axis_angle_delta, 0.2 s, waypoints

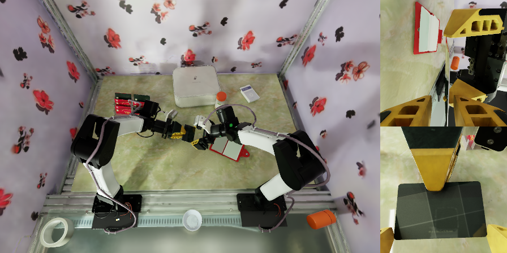R 279 -29 104, 14 83 -54, 98 -18 -2, 84. L 284 27 107, -18 -95 -27, -2 -27 96, 19. Camera -113 -2 851, 50 -1 -86, -1 -100 0

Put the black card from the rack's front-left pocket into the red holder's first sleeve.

right gripper: 7.8
left position: 0.3 0.0 0.2; rotation: -0.66 -0.71 -0.25 0.6; gripper: 2.0
